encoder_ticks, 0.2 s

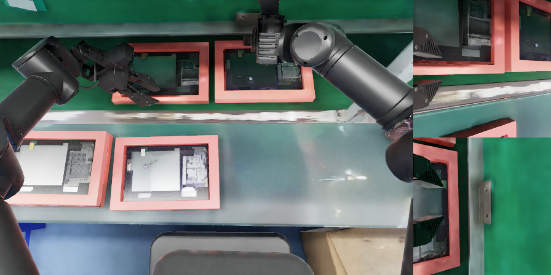R joints -77 -28 77 -71 -116 35 -56, 670 -113 133, 58 0 -82, 0 -100 0, 45. L joints 98 139 71 -51 46 -7 -64, 546 205 39, 0 -58 -82, -100 0 0, 35. Camera 149 1 852, 30 5 -95, 2 -100 -4
1174,1730,2923,1236,724,2444,1412,45,3159,3630,2859,1468,2573,1967,1325,35

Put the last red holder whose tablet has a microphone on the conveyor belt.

1174,1730,2923,1236,724,2444,1412,45,3116,3599,2856,1405,2575,2007,1319,36
